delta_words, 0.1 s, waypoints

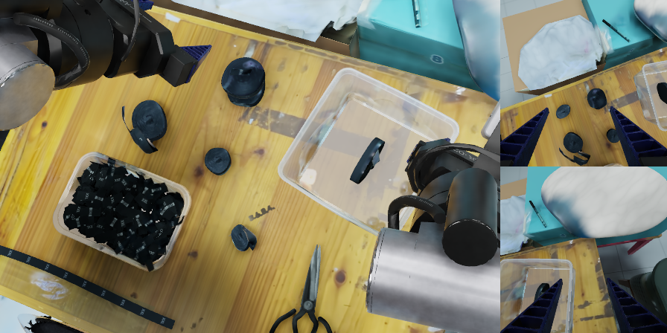R 107 742 193, 20 77 60, 86 16 -49, 65. L -219 678 350, 38 79 48, 76 3 -65, 92. Camera 854, -18 95 25, 98 19 0

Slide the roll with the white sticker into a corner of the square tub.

R left 3 up 1 away 2 tipaway 0 close 2 L right 3 down 10 near 2 tipnear 1 cw 1 tipleft 1 close 1
